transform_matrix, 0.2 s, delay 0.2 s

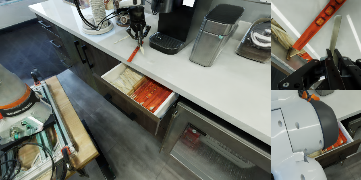R 591 -23 71, -12 -32 -94, 94 -35 0, 9. Camera 190 -531 451, 38 53 -76, 80 -60 -2
matrix: 0.331 0.936 -0.121 0.591 0.880 -0.353 -0.317 -0.023 -0.339 -0.001 -0.941 0.071; gripper: 0.009

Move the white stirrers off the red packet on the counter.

matrix: 0.151 0.987 -0.058 0.592 0.928 -0.162 -0.337 -0.012 -0.342 -0.003 -0.940 0.071; gripper: 0.000
